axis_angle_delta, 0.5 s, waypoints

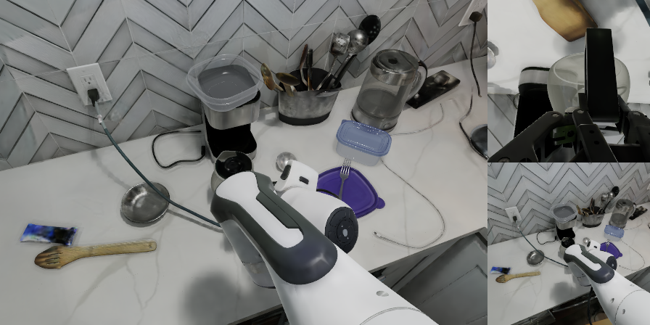R 519 31 146, 69 25 -68, -32 95 2, 29. Camera 99 126 801, 61 -12 -78, -18 -98 1

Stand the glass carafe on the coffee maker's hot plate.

position: 12.5 -1.6 -0.9; rotation: -0.10 -0.07 -0.99 10.5; gripper: 0.0
